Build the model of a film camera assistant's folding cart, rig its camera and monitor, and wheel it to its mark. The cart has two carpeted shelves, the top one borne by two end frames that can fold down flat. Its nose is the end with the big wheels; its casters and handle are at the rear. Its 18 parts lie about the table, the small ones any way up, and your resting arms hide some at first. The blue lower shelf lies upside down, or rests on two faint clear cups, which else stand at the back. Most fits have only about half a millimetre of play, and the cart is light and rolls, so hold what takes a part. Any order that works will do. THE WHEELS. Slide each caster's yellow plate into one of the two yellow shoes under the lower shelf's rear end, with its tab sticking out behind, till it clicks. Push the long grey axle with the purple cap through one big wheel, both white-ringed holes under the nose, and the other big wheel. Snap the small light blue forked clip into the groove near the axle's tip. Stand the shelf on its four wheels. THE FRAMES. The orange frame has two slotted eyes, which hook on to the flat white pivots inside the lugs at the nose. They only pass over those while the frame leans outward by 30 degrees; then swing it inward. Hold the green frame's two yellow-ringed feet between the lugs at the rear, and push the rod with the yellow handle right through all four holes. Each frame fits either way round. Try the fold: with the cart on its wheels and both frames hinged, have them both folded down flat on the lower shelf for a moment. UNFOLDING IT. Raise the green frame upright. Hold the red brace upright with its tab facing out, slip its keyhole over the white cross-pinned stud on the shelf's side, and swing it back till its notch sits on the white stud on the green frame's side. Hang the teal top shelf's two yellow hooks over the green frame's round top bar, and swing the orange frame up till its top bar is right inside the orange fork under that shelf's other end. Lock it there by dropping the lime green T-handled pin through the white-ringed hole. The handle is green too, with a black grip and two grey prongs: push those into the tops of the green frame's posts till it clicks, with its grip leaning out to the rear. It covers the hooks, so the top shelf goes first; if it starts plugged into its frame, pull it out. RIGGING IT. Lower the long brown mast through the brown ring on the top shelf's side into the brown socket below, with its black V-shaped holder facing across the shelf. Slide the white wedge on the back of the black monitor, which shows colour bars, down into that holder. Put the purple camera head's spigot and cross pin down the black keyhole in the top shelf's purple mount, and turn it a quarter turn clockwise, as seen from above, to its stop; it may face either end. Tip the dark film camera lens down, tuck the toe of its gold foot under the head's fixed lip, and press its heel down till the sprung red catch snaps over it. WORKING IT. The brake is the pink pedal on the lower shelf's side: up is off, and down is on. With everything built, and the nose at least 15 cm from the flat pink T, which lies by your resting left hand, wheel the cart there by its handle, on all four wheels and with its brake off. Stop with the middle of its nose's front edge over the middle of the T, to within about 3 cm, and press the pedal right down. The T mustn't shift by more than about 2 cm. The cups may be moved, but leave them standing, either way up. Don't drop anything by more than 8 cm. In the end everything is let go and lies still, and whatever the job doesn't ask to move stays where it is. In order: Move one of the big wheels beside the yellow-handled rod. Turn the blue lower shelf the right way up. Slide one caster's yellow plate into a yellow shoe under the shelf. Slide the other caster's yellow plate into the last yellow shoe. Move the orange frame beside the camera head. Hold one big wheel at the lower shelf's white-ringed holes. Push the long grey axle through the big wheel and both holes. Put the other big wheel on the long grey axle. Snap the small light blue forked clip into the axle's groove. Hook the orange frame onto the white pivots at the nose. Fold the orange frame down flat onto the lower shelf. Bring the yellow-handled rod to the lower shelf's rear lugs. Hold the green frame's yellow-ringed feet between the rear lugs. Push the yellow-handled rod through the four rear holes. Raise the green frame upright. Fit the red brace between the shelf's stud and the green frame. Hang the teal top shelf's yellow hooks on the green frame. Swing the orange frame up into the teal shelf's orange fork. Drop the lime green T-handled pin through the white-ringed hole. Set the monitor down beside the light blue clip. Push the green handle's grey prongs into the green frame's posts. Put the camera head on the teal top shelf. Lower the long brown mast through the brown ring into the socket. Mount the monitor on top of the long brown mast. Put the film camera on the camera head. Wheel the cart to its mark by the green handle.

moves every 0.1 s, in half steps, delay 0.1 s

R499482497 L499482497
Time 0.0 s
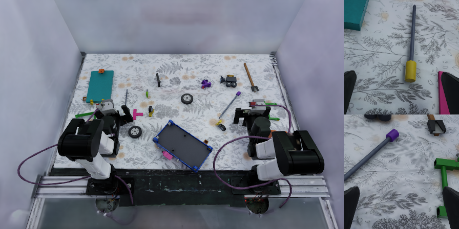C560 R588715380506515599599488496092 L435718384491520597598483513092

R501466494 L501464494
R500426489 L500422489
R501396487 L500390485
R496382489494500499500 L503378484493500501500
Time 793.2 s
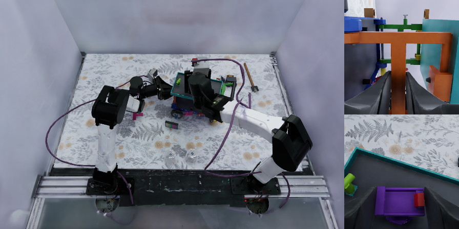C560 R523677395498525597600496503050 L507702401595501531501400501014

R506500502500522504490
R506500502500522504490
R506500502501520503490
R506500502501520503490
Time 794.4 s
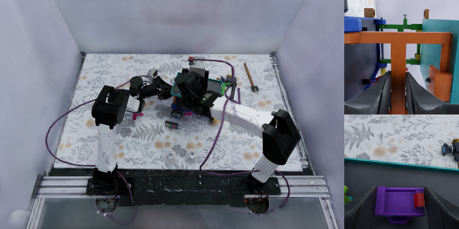C560 R525677396520525595598496480050 L507702402595501531501400501014

R506500501501520503490
R506500501501518503490
R504500502501514503490
R504500502501510503490
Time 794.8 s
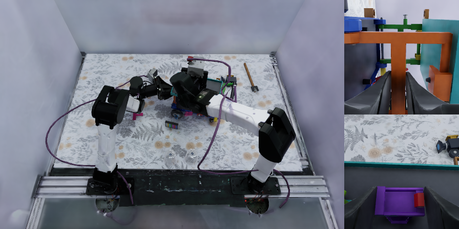C560 R525677396526525593596496474050 L507702402595501531501400501014

R501500503503508503490
R501498503503506503490
R501500503501504503490
hold
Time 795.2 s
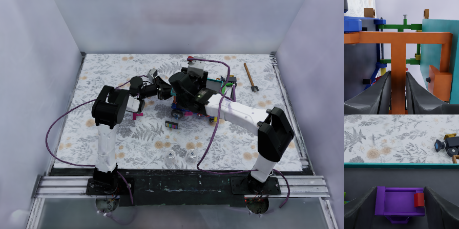C560 R525677396528525593596497472050 L508702402595501531501400501014

hold
hold
hold
hold
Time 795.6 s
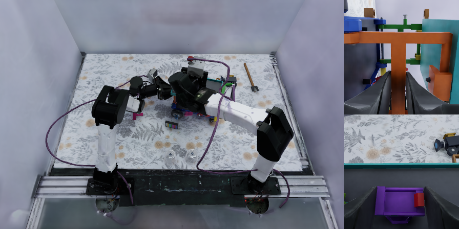C560 R525677396529525593596498471050 L508702402595501531501400501014

R498496499500498500490
R497496497499496497490
R497496497
R498496499
R499496497
R499496497
R499496497
R499496497
R501496498
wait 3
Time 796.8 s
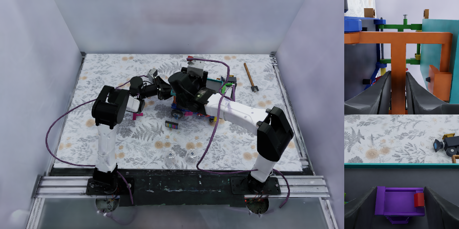C560 R525677396529525593596496471050 L508702401595501531501400501014

hold
R500498500500498500514
R499498497500498500512
R501498498500498500511
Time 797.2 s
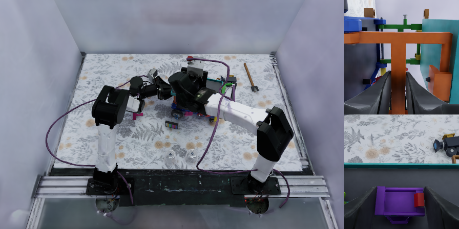C560 R525677395528526592596493473061 L508702401595501531501400501014

R497492501504500506500
R496486505506502511500
R496484505508502512500
R494472499508502512500
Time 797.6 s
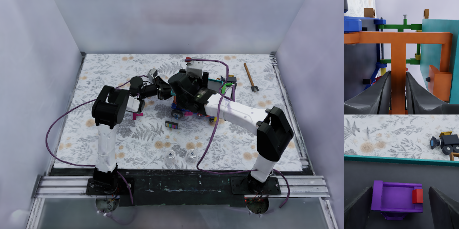C560 R526679395528527592596490474061 L508702401595501531501400501014

R492462492509502510500
R491448485507502509500
R488436477507502509500
R489440480507502509500
R495452487508504508500
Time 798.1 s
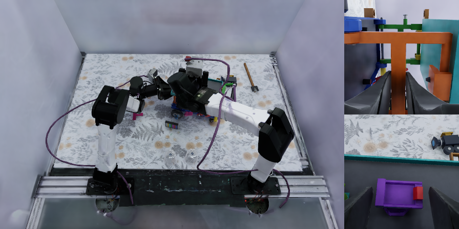C560 R524674393526527593597493475061 L508702401595501531501400501014

R503468493507506505500
R503474497505506504500
R503474499507506505500
R500472500507506505500
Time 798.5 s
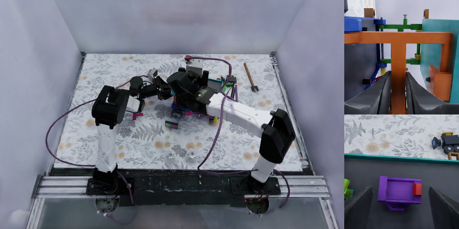C560 R524673392526528593597492475061 L508702401595501531501400501014

R499476502507506505500
R500484500505504504500
R500496500
R500504500
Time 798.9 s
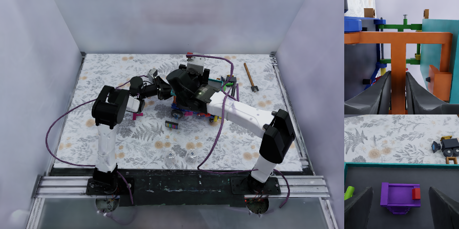C560 R524669392528525593596496472061 L508702401595501531501400501014

R500506500
R498506499
R498506499
R500506500
R500506500
R500506500
R500506500
R500506500
R504488502499498497494
R509470504499498497494
R521432507
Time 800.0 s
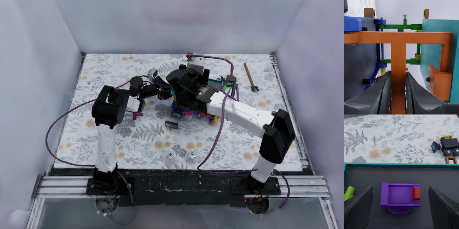C560 R524669392528525593596496472056 L508702401595501531501400501014

R530392511
R557374518495496502500
R586380522487492499500
R607426520478488495500
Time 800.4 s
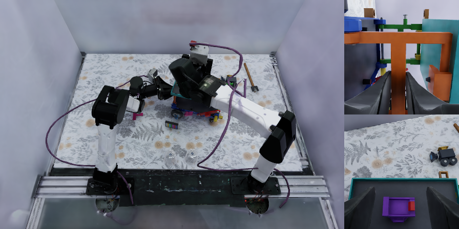C560 R529653395528525593596499472056 L508702401595501531501400501014

R606462517472482494500
R592488514469476495500
R551498507476478496500
R546502509477476497500
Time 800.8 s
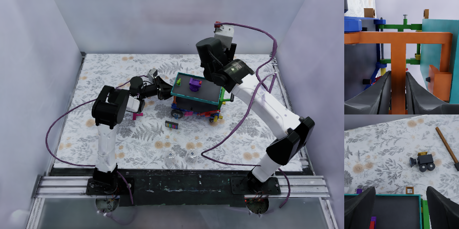C560 R548648398527535590596495473056 L508702401595501531501400501014

R552504510478474499500
R570502515478474501500
R561492511483480504500
R553492508483478504500
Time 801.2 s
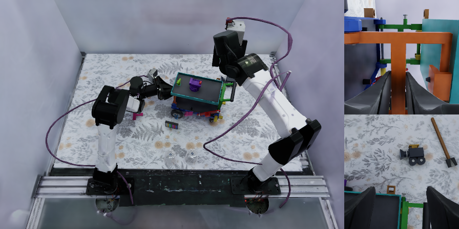C560 R559651401523545586597492478056 L508702401595501531501400501014

R548494510483474504500
R563498516481472505500
R555498515486478503500
R550500515484476502500
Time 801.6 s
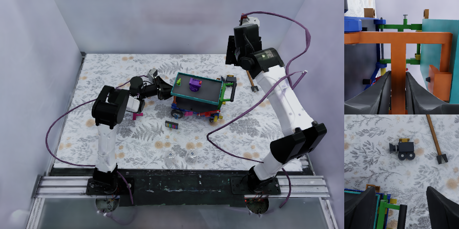C560 R570652402518553583598493484056 L508702401595501531501400501014

R544506519480472500500
R559510525478472501500
R551512522482478501500
R549520517480476502500
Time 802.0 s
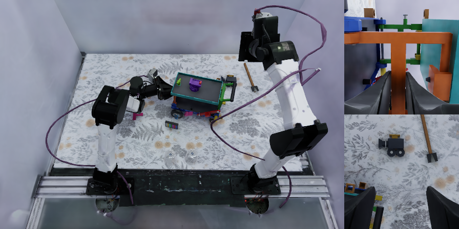C560 R581652404513560579599492490056 L508702401595501531501400501014

R547520516479474504500
R560516524479472504500
R551514518483478504500
R546532515481478503500
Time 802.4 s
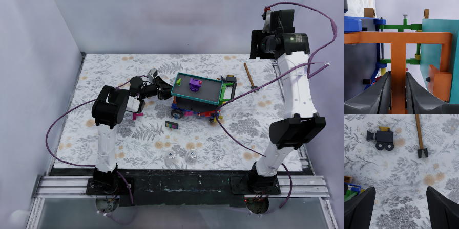C560 R591655407509568573600492495056 L508702401595501531501400501014

R540542513481476505500
R548546521481474505500
R541536520487480505500
R536548518488482503500
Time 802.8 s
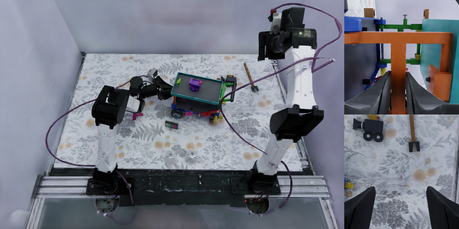C560 R599662409504575565600493501056 L508702401595501531501400501014

R523556517489482504500
R523568523491482505500
R518562523493484506500
R520574528495488507500
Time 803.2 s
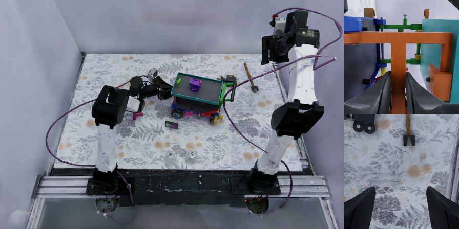C560 R603670408501580560600494506056 L508702401595501531501400501014

R514578534498490506500
R511588535500490504500
R509560534505490504500
R513558536507492505500
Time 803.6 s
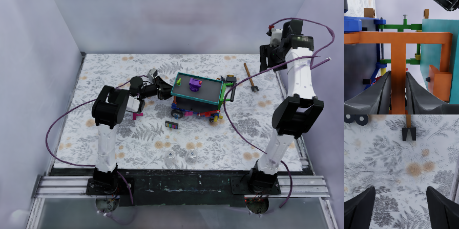C560 R604684409499585553600496507056 L508702401595501531501400501014

R516558539509492504500
R516582539505492504500
R511568531502492505500
R511568535504492506500
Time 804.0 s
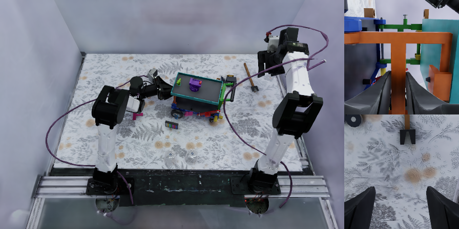C560 R606693411499585552600496508056 L508702401595501531501400501014

R513572536504492506500
R514588534502494505500
R511574529502494505500
R511572529502494505500
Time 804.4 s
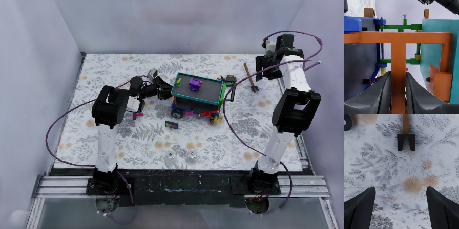C560 R607704413498586550600497508056 L508702401595501531501400501014

R511560529505494504500
R511556529505494504500
R511558524504494506500
R511554520502492505500
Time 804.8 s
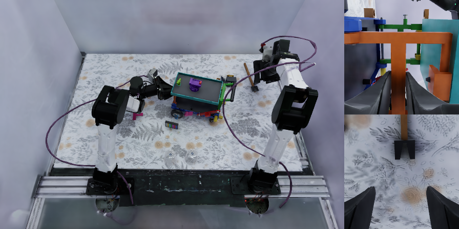C560 R608711415498587550600497508056 L508702401595501531501400501014

R508540517504492506500
R506534516504492506500
R504530515504494506500
R503532512502494505500
